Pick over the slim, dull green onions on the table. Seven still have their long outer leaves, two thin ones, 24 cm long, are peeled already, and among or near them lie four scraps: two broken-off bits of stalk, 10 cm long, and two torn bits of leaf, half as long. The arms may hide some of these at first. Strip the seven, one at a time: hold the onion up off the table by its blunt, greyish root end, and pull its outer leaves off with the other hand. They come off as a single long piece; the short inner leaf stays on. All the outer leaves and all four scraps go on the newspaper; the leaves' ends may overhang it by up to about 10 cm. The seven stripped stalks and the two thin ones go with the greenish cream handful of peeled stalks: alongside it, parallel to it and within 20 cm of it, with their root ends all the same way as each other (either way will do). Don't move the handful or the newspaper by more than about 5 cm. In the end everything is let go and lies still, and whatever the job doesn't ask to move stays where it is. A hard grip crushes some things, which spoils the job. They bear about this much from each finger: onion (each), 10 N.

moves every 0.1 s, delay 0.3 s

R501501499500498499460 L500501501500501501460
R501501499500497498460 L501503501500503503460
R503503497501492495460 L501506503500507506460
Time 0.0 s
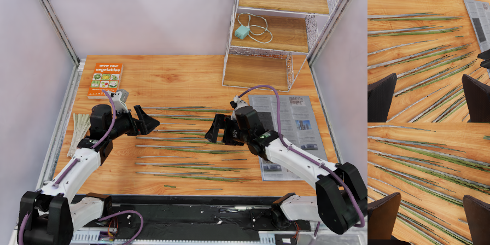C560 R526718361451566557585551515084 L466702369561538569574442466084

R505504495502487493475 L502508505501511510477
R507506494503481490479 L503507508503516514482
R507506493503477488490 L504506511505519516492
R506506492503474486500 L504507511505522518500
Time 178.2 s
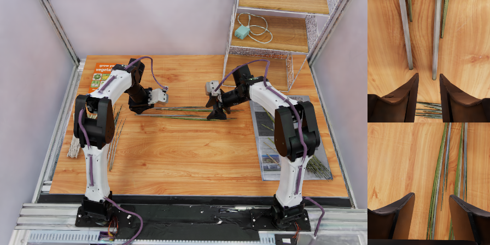C560 R519719388415552497492492599046 L450734400524597504497504400023

hold
hold
hold
hold
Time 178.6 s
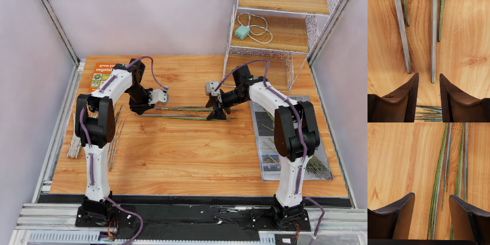C560 R518719388415552497492492599046 L451734400525597501496502400023

L498503501
L497505501500499502500
L496508500499499503500
L496511500498499503500
L495512499498499503500
L496510500499499503500
L495508500499499503500
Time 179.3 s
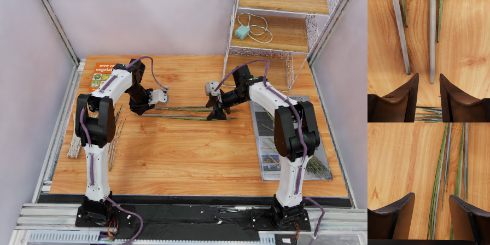C560 R518719388415552497492492599046 L451735399525597500496501400023

L495509500
L495510499498499503500
L495511499498499503500
L495512499498499503500
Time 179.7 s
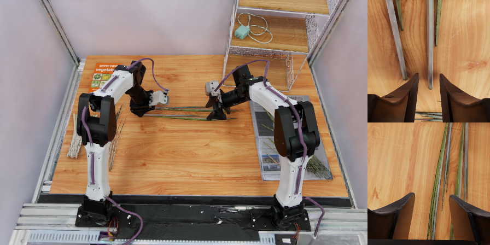C560 R518719388415552497492492599046 L451738399525597497496498400023

L495511499498499503500
L500500500500500500500
hold
hold
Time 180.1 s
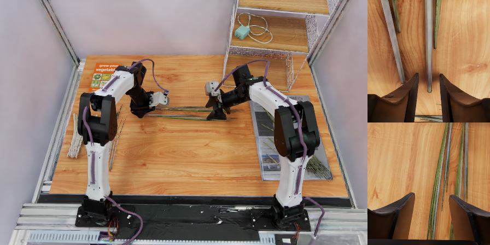C560 R518719388415552497492492599046 L451739399525597496496497400023

hold
L500502500500500500483
L500502500500500500483
L500502500500500500488
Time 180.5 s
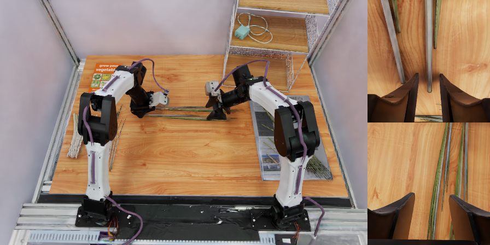C560 R518719388415552497492493599046 L451739399524597496496497400023

L500502500
L500491499
L500481499
L500458494500498500500
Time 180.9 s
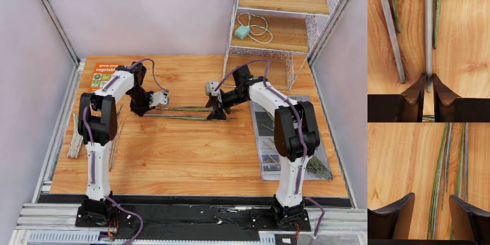C560 R518719388415552497492493599046 L451739399524597496496497400006

L500436489500497500500
L499422478500494500500
L499433478501494500500
L499428469501492500500
L500439465500491500500
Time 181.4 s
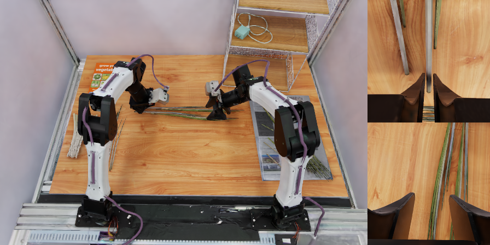C560 R518719388415552497492493599046 L451732399524597496496497400006

L501445461499489500500
L500458468500491500500
L500471476499493501500
L499486483498495501500
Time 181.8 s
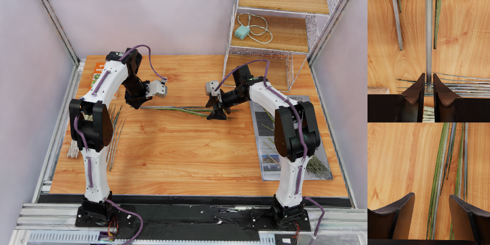C560 R518719388415552497492492599046 L451715393525597498502498400006

L499495488497496501500
L499495491498497501500
L499496491499497501500
L499495492
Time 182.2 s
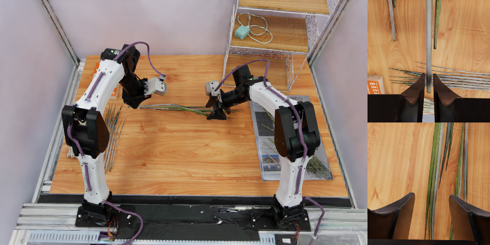C560 R518719388415552497492492599046 L451707388525597500506498400006

L499495493
L499493495
L499493497
L498495499
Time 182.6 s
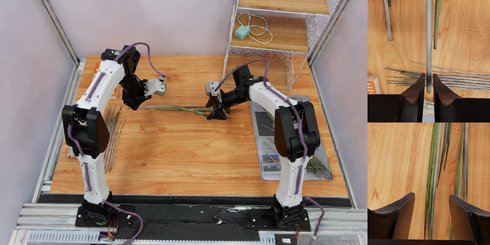C560 R518719388415552497492492599046 L451708387525597498509496400006

L498499500
L498502501
L499503501
L499502501
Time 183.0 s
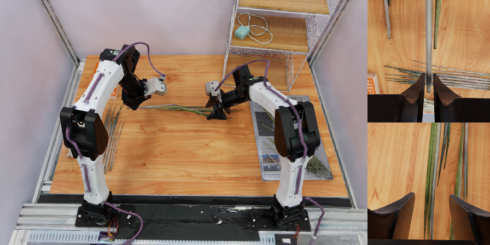C560 R518719388415552497492492599046 L451705386525597500509497400006

L500502501
L500501501
L500501502
L500501502
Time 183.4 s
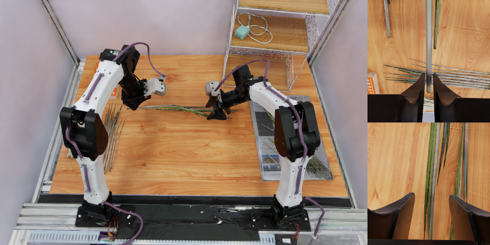C560 R518719388415552497492492599046 L451706385525597500510497400006

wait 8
R500510500497500499500
R500520500494500499500
R501530499492501498500
R501539498489501497500
R501540497489501497500
R501536497490501497500
R501525498493500498500
R500518499495500499500
R500515499496500499464
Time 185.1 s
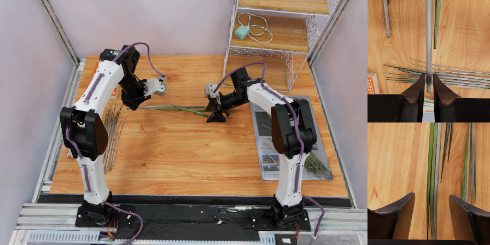C560 R519726387416554494493499600046 L451706385524597500510497400006

R500514499496500499464
R500514499496500499474
R500514499496500499500
R500513499496500499500
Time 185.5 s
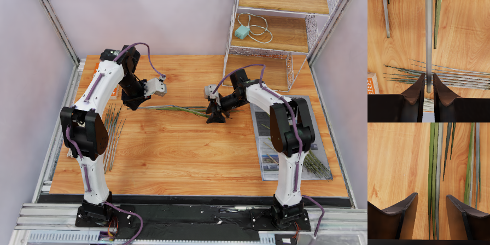C560 R519727387416554494493500600026 L451706386524597499509497400006

R500508500
hold
R500497501
R500491502501500498500
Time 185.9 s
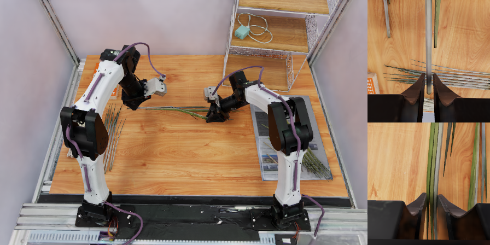C560 R519731387416554492493504600013 L451706386524597499509497400006

R501487501502500496500 L500500499
R504475501503501490500 L499500498
R506466498504501484500 L498500497
R508455497504501478500 L496500496
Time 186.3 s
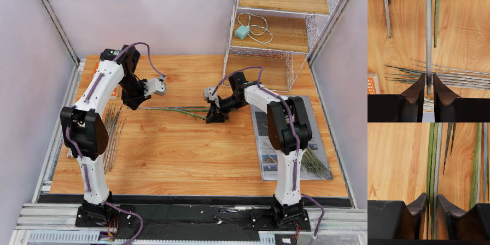C560 R519731387417555492493504600013 L451706386524597500509497400006

R511446495505501475500 L496500494
R515447493505500477500 L493500492
R520453489504500479500 L491500490
R529467486501500483500 L487499489
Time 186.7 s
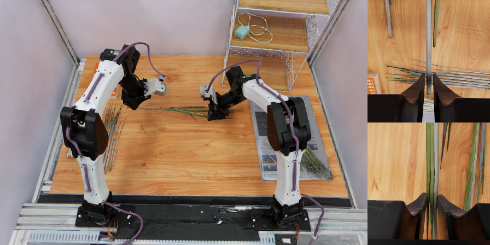C560 R521727388426567493495505600013 L451706386524597500509498400006

R535476487501501486500 L484496488
R539481490502500489500 L482494487
R541481492503499491500 L481493486
R542476496504500493500 L482493487
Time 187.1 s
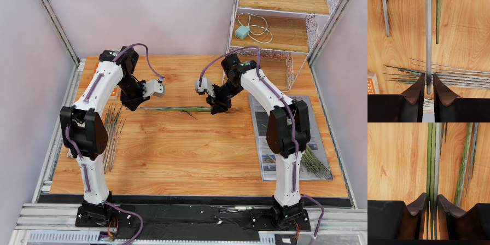C560 R524716388440580495495503600013 L449708386524597499508497400006

R541472496504501494500 L483493487
R536460496505502496500 L483491487
R531448495505504498500 L484488486
R523452495506503499500 L488489486
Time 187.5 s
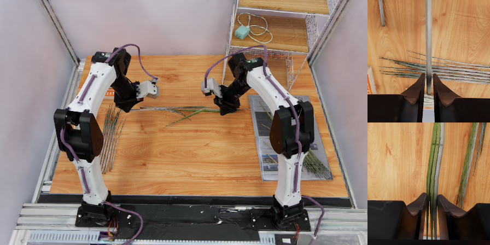C560 R535715386448585494498506600013 L443707384524597499509497400006

R523449494505506500500 L488489482499499499500
R524451491503509501500 L487488480499496499500
R522458492502509501500 L489490480498496499500
R528462493501515500500 L485491477499490499500
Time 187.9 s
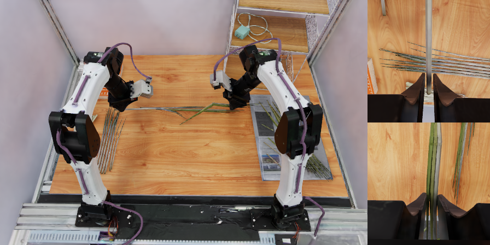C560 R541706387449586498502503600013 L439705384524597501509499400006

R531466492501520500500 L483494475499484498500
R536470493501525500500 L480497471500478498500
R541472496502528500500 L478495474502473498500
R543477495501529499500 L479496476504470498500
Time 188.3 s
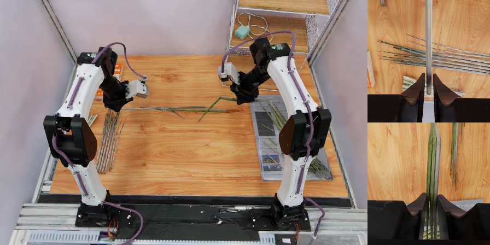C560 R547698387448586503511502599013 L436703381524597503513500401006

R542482498501530499500 L479497478504469498500
R541487501501530499500 L478500479504468498500
R541490502502531499500 L478500480504468499500
R542491503503531498500 L477501480504468499500
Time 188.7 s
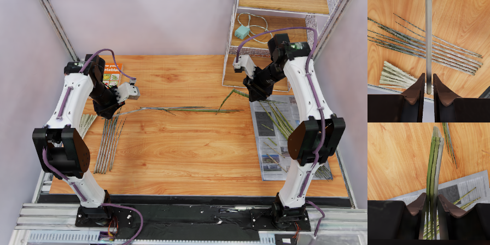C560 R558691386451586515535504593013 L429702373524597509535501406006

R543492503504531498500 L477501480504468499500
R543492504504531498500 L476501480504467499500
R543493504504531498500 L476501480504467500500
R544494505504531498500 L476502480504467500500
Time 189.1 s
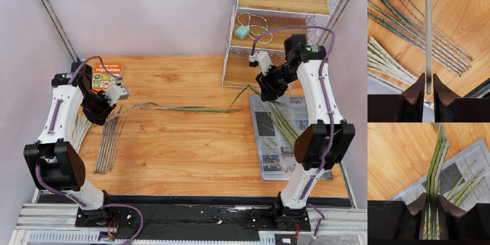C560 R569691386458587526560506580013 L422702367521596519560503420006

R544495505504531497500 L476502480504468500500
R542498503505530497500 L475502479504468500500
R540501500505529497500 L475503480504468500500
R534511493506525497500 L476503480504468500500
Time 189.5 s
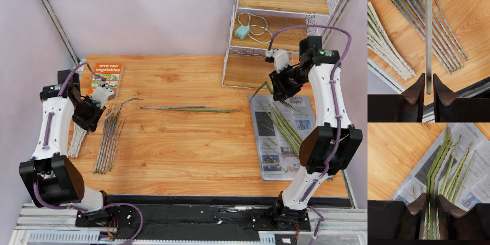C560 R581691387468588535580506559013 L415702361515595528580505440006

R529518488506521496500 L476504480504468499500
R520513491507514496500 L483503486504476500500
R517513489508510495500 L487509488503480500500
R517513488511507495500 L491515490502484500500
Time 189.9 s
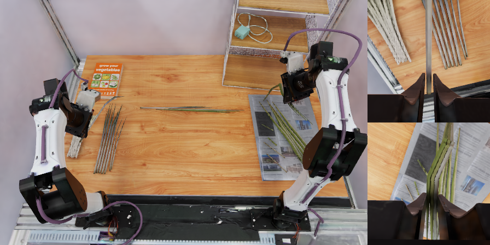C560 R591696385479589540593505537013 L408702355506594534594506465006

R517518481511506494500 L492520488502484500500
R519519476511505493500 L494528488502487500500
R520517478512503492500 L496533490503489501500
R521518478512502492500 L499539491503492502500
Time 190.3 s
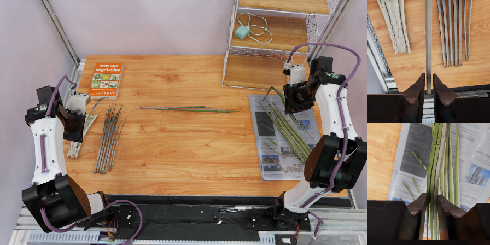C560 R593704378483589542596504529013 L405704351501593536598506482006

R519512485511500492500 L498531496503493502500
R520513485511499492500 L498532497502495502500
R520516485511498492500 L499533499502496502500
R520522478510498492500 L501541495501496501500
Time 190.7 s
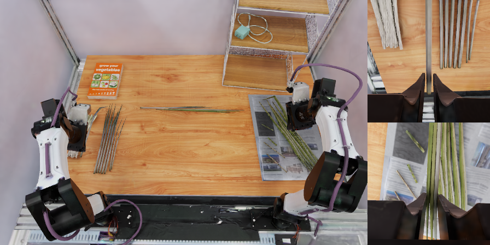C560 R597714365488588545597501524013 L406716346499594534599505490006

R515515485508498493500 L501532496500496501500
R511514491507497495500 L500527497499496500500
R509514497505496497500 L499523499497497500500
R509519494503497498500 L501527496495497498500
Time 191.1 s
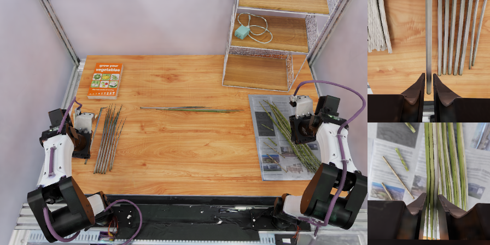C560 R601721357493588548598496522013 L407726343500595533600503491006

R507517494502497499500 L502525493494497498500
R504515497501497500500 L502519494495497499500
R502515500500497501500 L501514495496497499500
R501516500499497501500 L502513495496497499500
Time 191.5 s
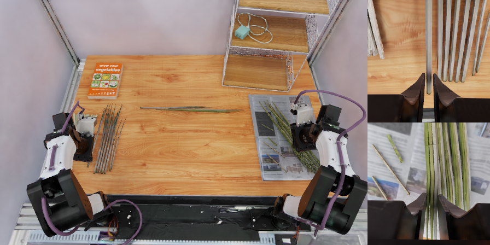C560 R603725354493588548597495523013 L406731344500595530600502491006

R501516499498498502500 L502512494496498499500
R501514498 L502511494497498499500
R501510499 L502509494498498500500
R501509499500498501500 L502508494498498500500
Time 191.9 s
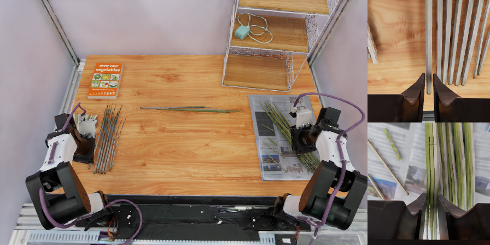C560 R603730353491589544597498524013 L407734343502596526600500492006

R500510499 L502508494498498500500
R500511499499498501500 L502508494498498500500
R501508500 L502508494498498500500
R501506500 L502508493498498500500
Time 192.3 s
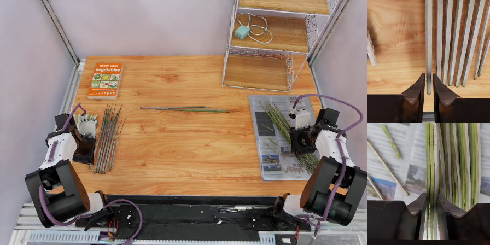C560 R603732353490590542597500524013 L407734343502597526600500492006

R501504501502498500500 L502507494498498500500
R502503501503498500500 L501504496
R502503502503498500500 L500502499
R501502501503498500500
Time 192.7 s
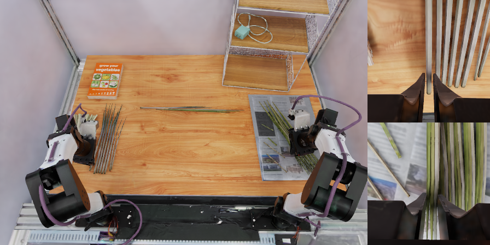C560 R602733352489591540597502524013 L407736342503597525600499493006

R501503501
R500502500
hold
hold
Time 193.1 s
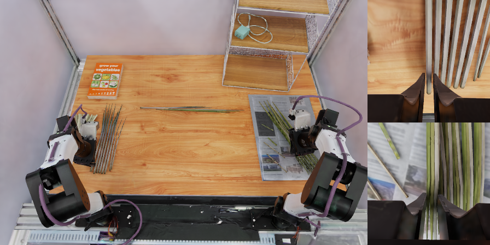C560 R603734353488590541597501524013 L407737342502597525600499494006

hold
hold
hold
hold
